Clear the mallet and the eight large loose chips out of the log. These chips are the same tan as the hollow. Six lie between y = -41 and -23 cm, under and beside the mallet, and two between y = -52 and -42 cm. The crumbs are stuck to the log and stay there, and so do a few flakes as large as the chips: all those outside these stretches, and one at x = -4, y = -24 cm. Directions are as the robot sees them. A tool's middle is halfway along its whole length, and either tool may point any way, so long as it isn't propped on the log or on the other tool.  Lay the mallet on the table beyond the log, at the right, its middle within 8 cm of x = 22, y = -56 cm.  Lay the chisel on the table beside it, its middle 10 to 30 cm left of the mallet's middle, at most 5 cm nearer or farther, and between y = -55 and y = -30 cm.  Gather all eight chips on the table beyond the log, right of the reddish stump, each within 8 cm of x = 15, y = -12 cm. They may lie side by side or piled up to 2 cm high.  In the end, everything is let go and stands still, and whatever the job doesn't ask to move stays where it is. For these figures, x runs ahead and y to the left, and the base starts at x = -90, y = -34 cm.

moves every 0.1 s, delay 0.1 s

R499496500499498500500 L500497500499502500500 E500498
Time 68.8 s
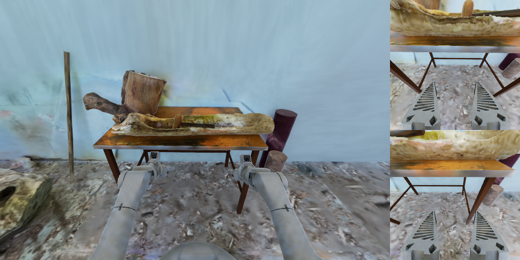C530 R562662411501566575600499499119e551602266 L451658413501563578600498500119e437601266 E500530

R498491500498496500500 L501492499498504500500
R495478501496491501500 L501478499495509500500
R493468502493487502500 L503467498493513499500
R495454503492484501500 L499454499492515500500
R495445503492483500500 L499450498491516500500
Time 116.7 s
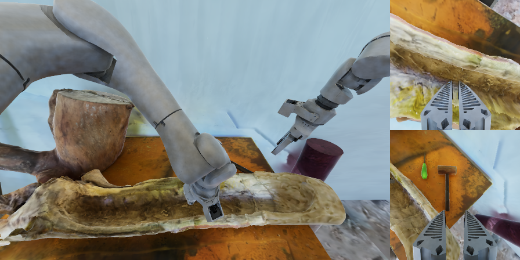C530 R596598378483594530566488574059e635505277 L506636340488593536409503460018e468492319 E500530

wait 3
L500501500
L501502500
L501502500
L500502499
L500502499
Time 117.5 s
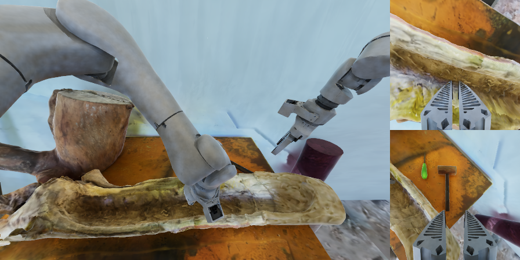C530 R596598378483594530566488574059e635505277 L506637340488593536409503460018e468493319 E500530

L500502499
L500502500
hold
L500501500
L500501499
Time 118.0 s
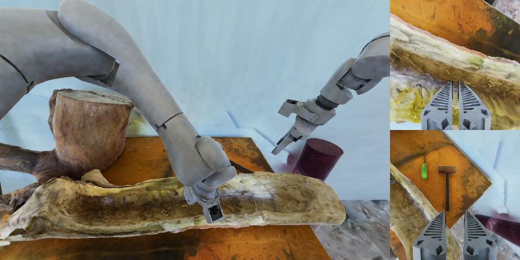C530 R596598378483594530566488574059e635505277 L506638340488593536409503460018e468494319 E500530

hold
hold
hold
hold
L500501500
hold
hold
L500501500
hold
hold
hold
hold
hold
hold
L500501500
hold
hold
hold
hold
hold
hold
L500501500
hold
hold
hold
hold
hold
hold
L500501500
hold
hold
L500501500
hold
hold
hold
hold
hold
hold
L500501500
hold
hold
hold
hold
hold
hold
L500502500
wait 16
L500501500
L500501500500501499495
L500501500500501499495
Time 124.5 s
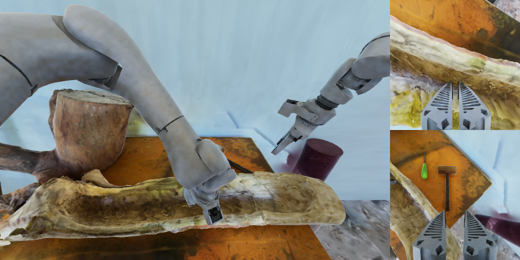C530 R596598378483594530566488574059e635505277 L506639340488592536409504460016e469495320 E500530

L499502500500500500495
L499502500500500500495
L499500499500500500495
L499500498499500500495
L499500498499500500495
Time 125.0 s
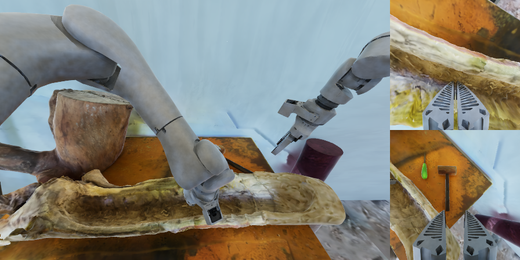C530 R596598378483594530566488574059e635505277 L506639340489592536408505460006e468495320 E500530

L499500498499500500495
L500500498500500500509
hold
hold
hold
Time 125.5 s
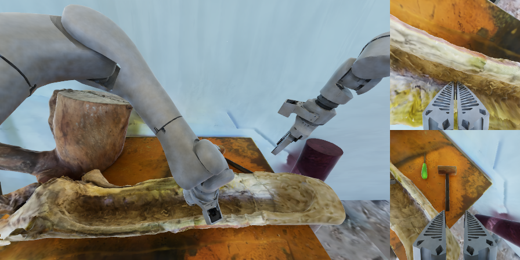C530 R596598378483594530566488574059e635505277 L506639340489592536409505460006e468495320 E500530

L499499499
L499498499
L500497500
L499496501
L498492500
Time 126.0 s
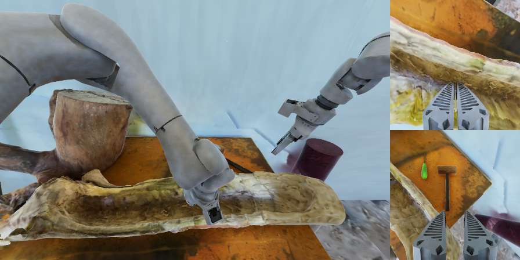C530 R596598378483594530566488574059e635505277 L507638340489592537408505460006e467493319 E500530

L498489499
L498477501
L497467503
L496461506
L495461506
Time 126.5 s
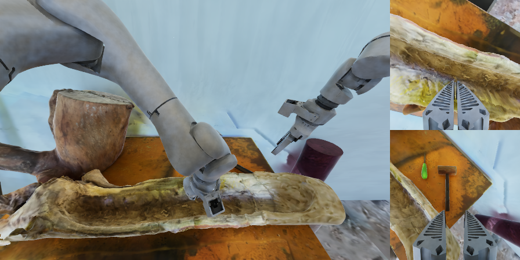C530 R596598378483594530566488574059e635505277 L506628341489592536408505460006e464486317 E500530

L496471505
L497482504
L498492501
L499497499
L498500498
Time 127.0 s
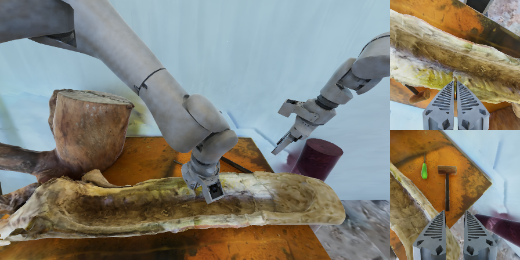C530 R596598378483594530566488574059e635505277 L506617343489592537408505460006e458478312 E500530

L498500498
L498500499
L499501499
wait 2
L497494498498500500500
L495488497
L490472497496499498500
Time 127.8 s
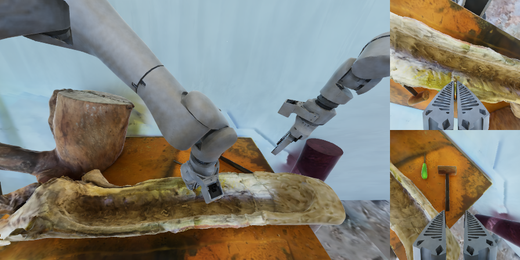C530 R596598378483594530566488574059e635505277 L505616342489593535408504460006e456476311 E500530

L485460494494498498500
L479464504494498497500
L474474512495498497500
L473478517496498497500
L474485523496498497500
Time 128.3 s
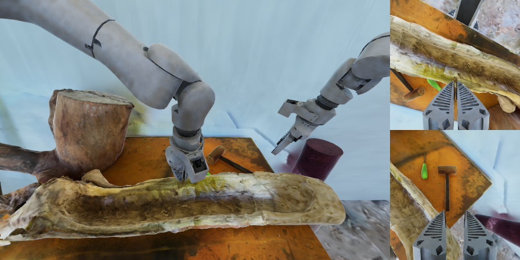C530 R596598378483594530566488574059e635505277 L494603341490597524410502457006e437469302 E500530

L473493526496499497500
L472497527497499497500
L482498518e490498493
L482498518498499498500e495497494
L477496523497499498500
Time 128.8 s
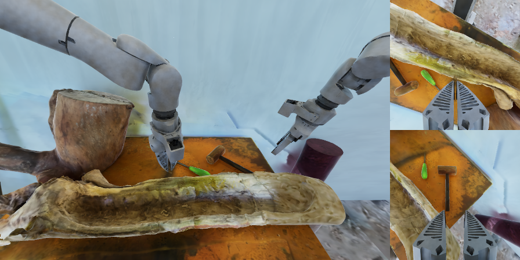C530 R596598378483594530566488574059e635505277 L480601350494598517411502455006e424472298 E500530

L472497527497499498500
L481499519
L481502517497499499500
L475504521496499499500e500504505
L469505525496498498500e502505506
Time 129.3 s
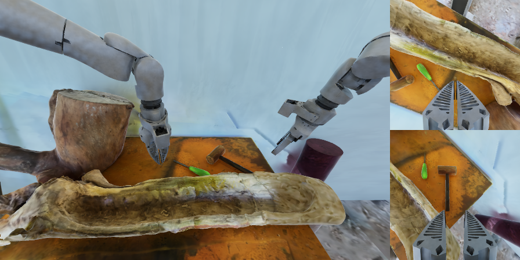C530 R596598378483594530566488574059e635505277 L470600359496599511411501454006e421474298 E500530

L482501518
L486507517499500499500
L483517519498500499500
L477523523497499499500
L485517515e509508513
